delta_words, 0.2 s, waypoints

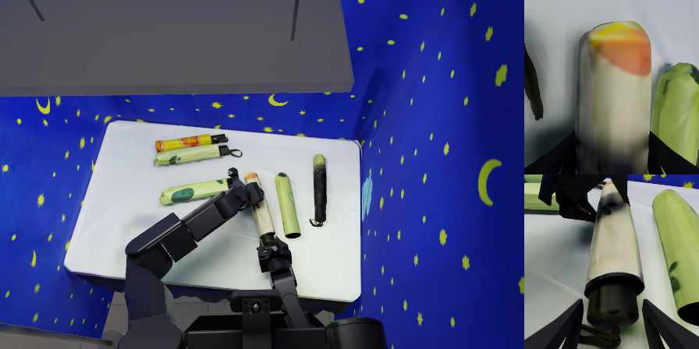R 42 1255 366, -23 42 88, 97 0 26, 53. L -5 1252 530, 44 81 39, 81 -55 23, 55. Camera 1287, 1 90 44, 100 -1 0

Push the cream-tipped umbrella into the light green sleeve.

R left 2 down 4 away 4 tipnear 1 open 1 L right 0 close 17
